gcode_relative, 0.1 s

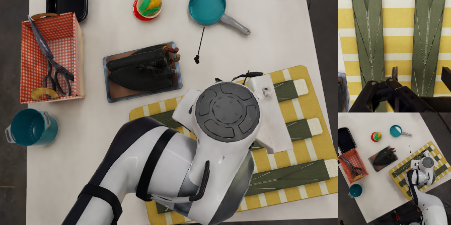R 486 -219 148, -1 0 -100, -97 -25 1, 69. Camera 441 -209 784, 16 18 -97, 3 -98 -18

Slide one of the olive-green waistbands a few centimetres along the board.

G91 G1 X-1.8 Y-1.8 Z-0.2 A0.0 B0.0 C0.0 S68.8
